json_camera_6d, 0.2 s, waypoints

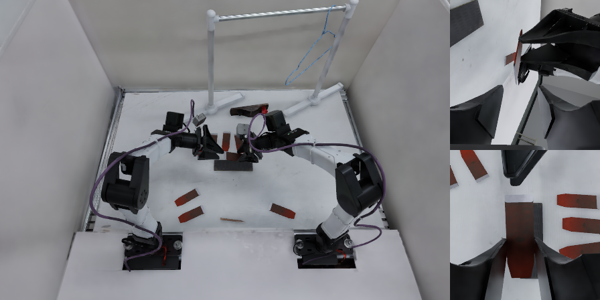R 55 20 958, -87 25 42, -3 -88 48, 33. L -26 10 944, 93 12 35, 36 -45 -81, 43. Camera 978, 0 -50 -87
{"right": {"position": [0.055, 0.020, 0.958], "rotation": [-0.486, -0.411, -0.771, -0.025, -0.876, 0.482], "gripper": 0.033}, "left": {"position": [-0.026, 0.010, 0.944], "rotation": [-0.064, -0.884, 0.464, 0.364, -0.453, -0.814], "gripper": 0.043}}

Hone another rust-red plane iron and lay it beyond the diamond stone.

{"right": {"position": [0.056, 0.020, 0.958], "rotation": [-0.490, -0.417, -0.765, -0.022, -0.872, 0.490], "gripper": 0.000}, "left": {"position": [0.005, 0.012, 0.961], "rotation": [-0.084, -0.877, 0.473, 0.373, -0.468, -0.801], "gripper": 0.026}}
